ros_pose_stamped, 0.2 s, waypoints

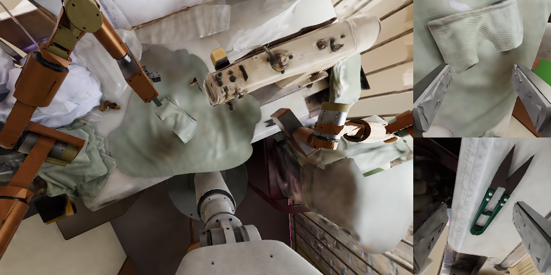R 272 -268 56, 14 -19 -97, 81 59 0, 46. L 394 192 111, -49 -27 -83, -73 -40 56, 44. Camera 276 73 680, -4 -7 -100, -6 -100 8
right_pose: {position: {x: 0.2716, y: -0.2676, z: 0.0560}, orientation: {x: 0.451, y: 0.884, z: -0.054, w: 0.108}}
right_gripper: {position: 0.0460}
left_pose: {position: {x: 0.3943, y: 0.1924, z: 0.1110}, orientation: {x: 0.823, y: -0.487, z: -0.149, w: 0.251}}
left_gripper: {position: 0.0437}

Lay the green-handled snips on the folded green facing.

right_pose: {position: {x: 0.2710, y: -0.2667, z: 0.0561}, orientation: {x: 0.450, y: 0.885, z: -0.053, w: 0.107}}
right_gripper: {position: 0.0459}
left_pose: {position: {x: 0.3952, y: 0.1928, z: 0.1141}, orientation: {x: 0.825, y: -0.483, z: -0.149, w: 0.252}}
left_gripper: {position: 0.0440}
